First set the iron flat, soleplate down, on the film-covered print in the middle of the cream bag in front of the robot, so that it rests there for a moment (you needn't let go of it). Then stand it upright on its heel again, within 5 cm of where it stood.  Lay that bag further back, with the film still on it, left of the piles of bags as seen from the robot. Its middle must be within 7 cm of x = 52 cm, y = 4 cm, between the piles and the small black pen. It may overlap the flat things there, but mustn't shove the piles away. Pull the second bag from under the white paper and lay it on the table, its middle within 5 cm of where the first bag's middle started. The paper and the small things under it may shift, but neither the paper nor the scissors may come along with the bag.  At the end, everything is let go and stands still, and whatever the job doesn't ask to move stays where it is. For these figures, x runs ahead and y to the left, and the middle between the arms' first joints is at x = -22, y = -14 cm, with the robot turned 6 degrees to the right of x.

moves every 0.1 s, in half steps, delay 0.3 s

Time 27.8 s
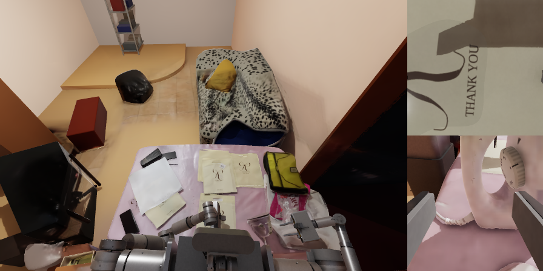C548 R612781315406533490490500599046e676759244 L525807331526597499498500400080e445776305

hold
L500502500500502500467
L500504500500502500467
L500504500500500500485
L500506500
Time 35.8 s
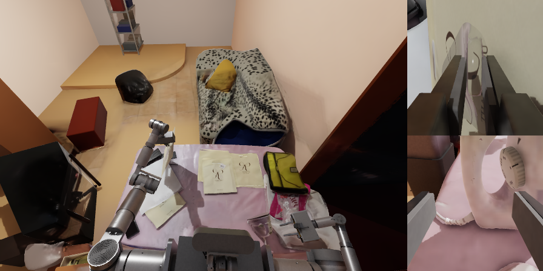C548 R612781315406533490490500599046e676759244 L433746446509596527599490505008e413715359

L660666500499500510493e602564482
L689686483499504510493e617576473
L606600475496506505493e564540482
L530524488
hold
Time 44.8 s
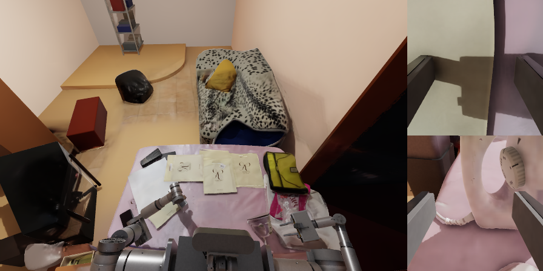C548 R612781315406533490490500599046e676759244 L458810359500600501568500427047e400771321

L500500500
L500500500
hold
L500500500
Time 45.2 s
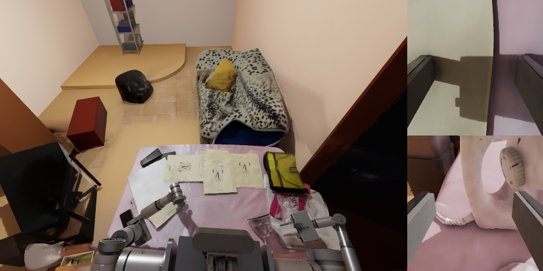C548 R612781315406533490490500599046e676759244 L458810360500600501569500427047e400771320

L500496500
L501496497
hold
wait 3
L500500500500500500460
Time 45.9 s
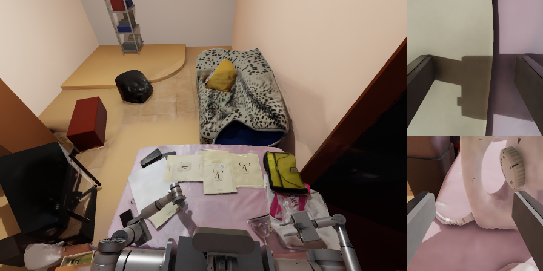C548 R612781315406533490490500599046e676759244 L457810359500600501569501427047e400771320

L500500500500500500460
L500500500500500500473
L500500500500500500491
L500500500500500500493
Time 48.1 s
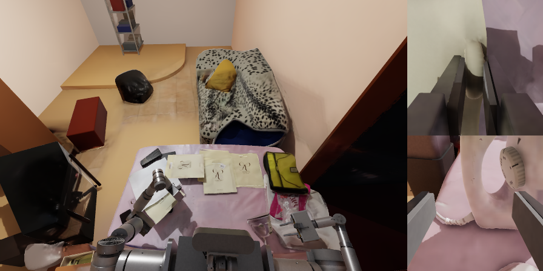C548 R612781315406533490490500599046e676759244 L458777364530595497570476432008e398764329

hold
hold
hold
L513504502499498498493e504502500
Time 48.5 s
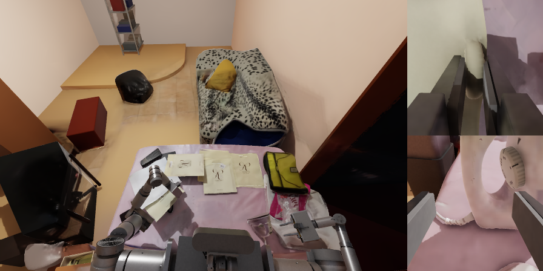C548 R612781315406533490490500599046e676759244 L458775365532595496570474433008e398762331

L544512506495492496493e519504500
L587526508488486491493e539506502
L626538507483482487493e556508503
L653546505481478488493e570506504
L674554497479474489493e581504502
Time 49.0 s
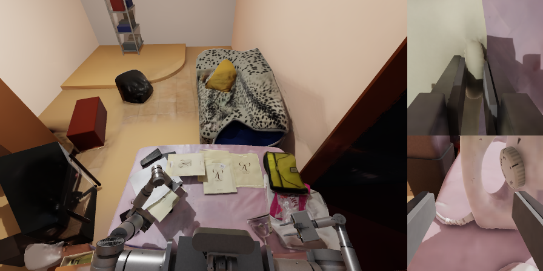C548 R612781315406533490490500599046e676759244 L468778366536593494573468439008e402762331

L689560490479474489493e591502498
L693564482480474491493e594498496
L686562475483474492493e595494494
L676560469487476494493e593490490
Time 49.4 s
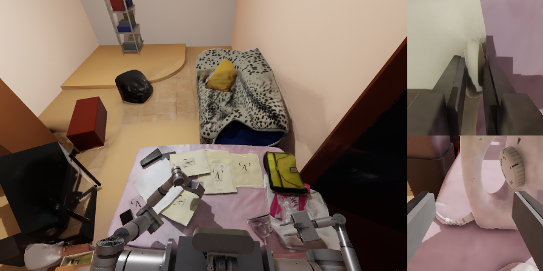C548 R612781315406533490490500599046e676759244 L504789368546588490579454460008e417763332

L661552464490480495493e590486490
L641542465492484495493e580484489
L610534470496486498493e565486488
L580522477498490497493e546488491
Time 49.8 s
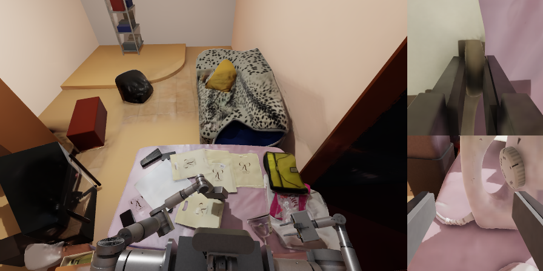C548 R612781315406533490490500599046e676759244 L542801363553584491582446482008e435761330

L546510483e527492495
L517504494e511498498
L504500500
hold
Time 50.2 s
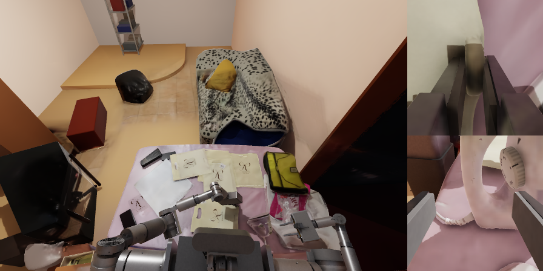C548 R612781315406533490490500599046e676759244 L559807358556583493582444489008e446759329

hold
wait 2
L502500499500498500539
L502500499500498500539
L499500498500500500523
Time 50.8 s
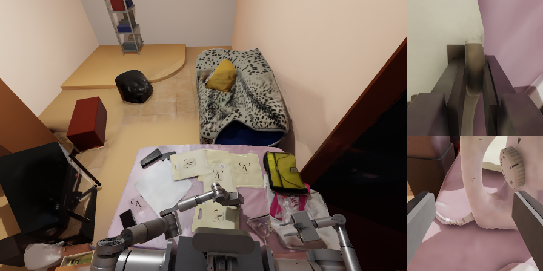C548 R612781315406533490490500599046e676759244 L560807358556583493582444489008e447758329

hold
hold
hold
L500494500
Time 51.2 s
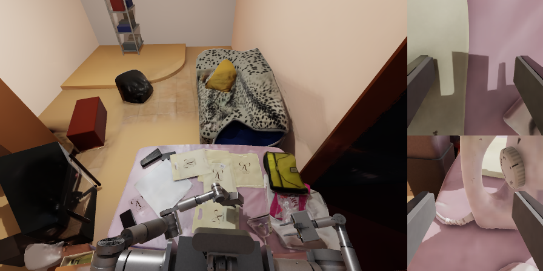C548 R612781315406533490490500599046e676759244 L560807358556583493582444490047e447758328

L500484500
L486452499
L469422500
L459406502
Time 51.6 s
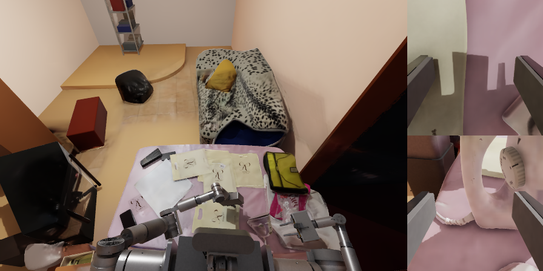C548 R612781315406533490490500599046e676759244 L559804358556583493582444490047e446758330

L445406503
L455432504
L472454503
L485478502
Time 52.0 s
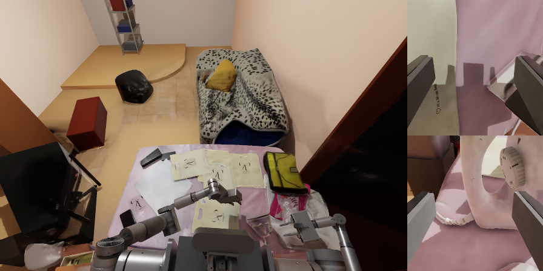C548 R612781315406533490490500599046e676759244 L550786357556583493582444490047e443756333

L497492502
hold
hold
hold
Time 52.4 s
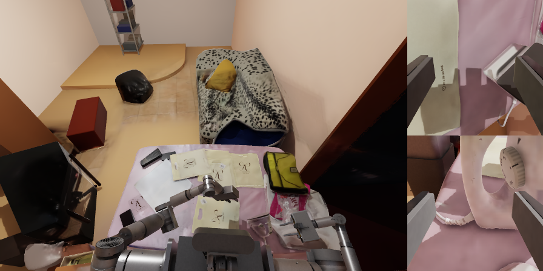C548 R612781315406533490490500599046e676759244 L548782357556583493582444489047e440755335

hold
hold
hold
hold
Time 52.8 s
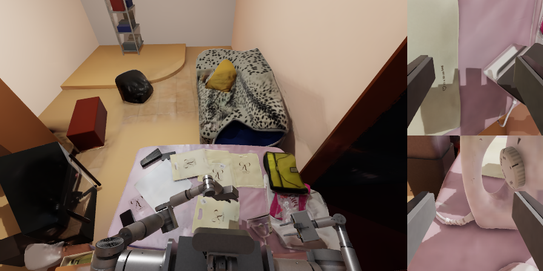C548 R612781315406533490490500599046e676759244 L548782357556583493582444489047e440755335

hold
hold
hold
hold
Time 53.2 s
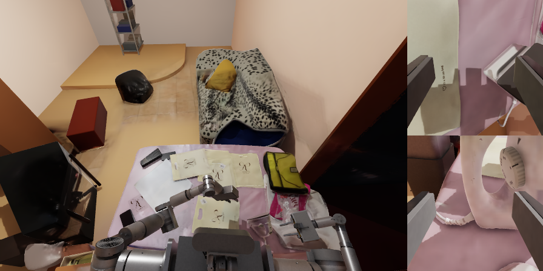C548 R612781315406533490490500599046e676759244 L548782357556583493582444489047e440755335

hold
hold
hold
hold
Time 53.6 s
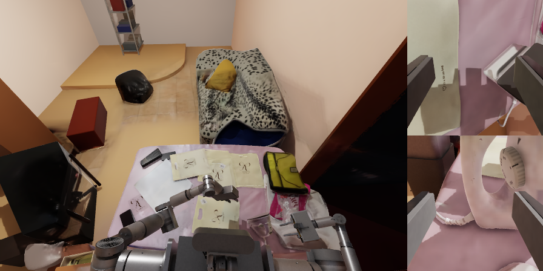C548 R612781315406533490490500599046e676759244 L548782357556583493582444489047e440755335

done
